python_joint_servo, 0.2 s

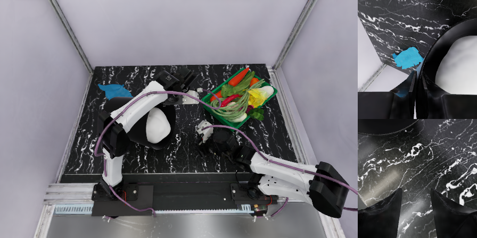R joints 53 56 22 5 4 1, 191 -64 104, 58 66 -48, 76 -65 2, 43. L joints -44 113 114 -72 -20 49, 363 81 206, 46 5 -88, -89 0 -46, 8. Camera -183 8 936, 52 1 -86, 0 -100 -2
right.servo_j([0.923, 0.977, 0.386, 0.093, 0.062, 0.020])
right.gripper.move(0.043)
left.servo_j([-0.761, 1.972, 1.983, -1.253, -0.356, 0.857])
left.gripper.move(0.008)

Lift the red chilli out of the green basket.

right.servo_j([0.867, 0.920, 0.460, -0.095, 0.104, 0.152])
left.servo_j([-0.653, 1.843, 2.005, -1.305, -0.229, 0.977])
left.gripper.move(0.000)
